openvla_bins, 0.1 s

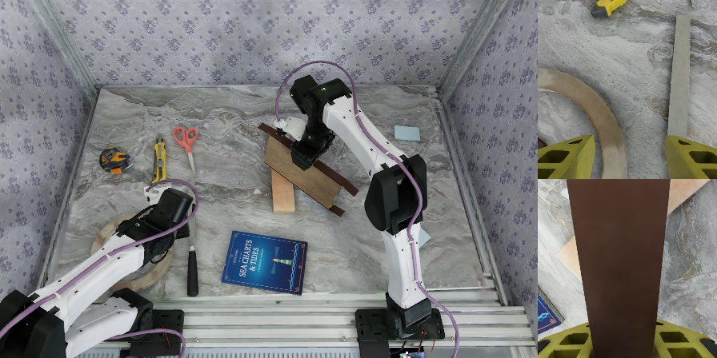R 94 -45 977, -13 51 85, 61 -63 47, 22. L -252 103 958, -17 -9 98, 97 -17 15, 42. Camera 971, 0 -49 -87

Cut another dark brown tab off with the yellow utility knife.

128 128 128 128 131 133 0 126 122 132 122 129 130 118
